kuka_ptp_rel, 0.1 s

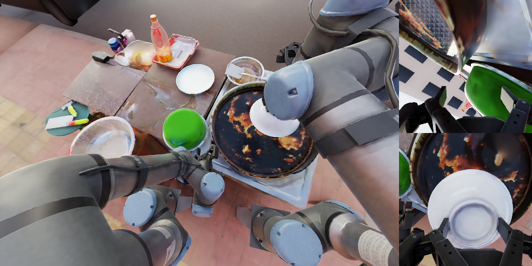R joints -61 -76 -105 -89 90 14, 399 -180 313, 0 -1 -100, 24 -97 1, 79. L joints -125 -96 -148 -141 229 -58, 311 81 65, 93 14 -33, -32 73 -60, 88. Camera 76 -1 759, 39 16 -91, 19 -98 -10

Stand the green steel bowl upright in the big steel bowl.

R: GRIP(38.3)
L: PTP_REL {A1 0.51, A2 -1.68, A3 -0.27, A4 0.76, A5 0.07, A6 -3.99}
